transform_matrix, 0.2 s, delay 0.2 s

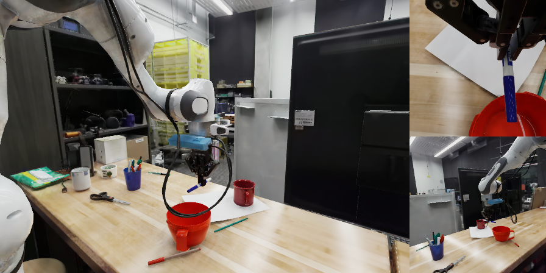R 541 -23 138, -2 0 -100, 0 -100 0, 10. Camera -33 -417 435, 82 54 -19, 55 -83 -1
matrix: 1.000 0.001 -0.021 0.541 0.001 -1.000 -0.005 -0.023 -0.021 0.005 -1.000 0.138; gripper: 0.010

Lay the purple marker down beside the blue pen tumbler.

matrix: 0.965 0.263 -0.004 0.542 0.263 -0.965 -0.004 0.054 -0.005 0.003 -1.000 0.130; gripper: 0.000
